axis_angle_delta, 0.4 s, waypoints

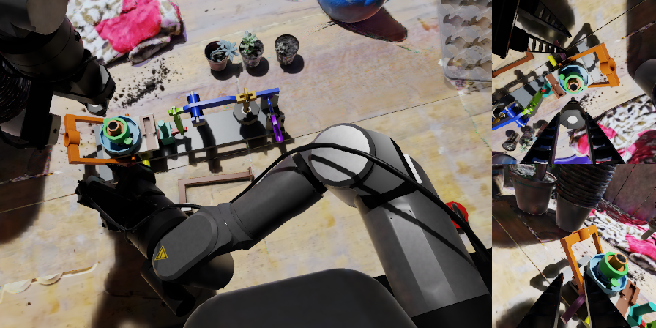R 409 199 114, 73 53 -44, 68 -66 33, 27. L 499 176 225, 0 -1 -100, 44 90 -1, 31. Camera 144 -7 841, 30 -6 -95, -21 -98 0

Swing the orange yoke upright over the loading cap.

right position: 1.7 1.6 -0.7; rotation: -0.59 -0.51 0.63 16.6; gripper: 2.6
left position: -0.1 0.0 -0.1; rotation: -0.06 0.86 0.51 0.2; gripper: 0.0
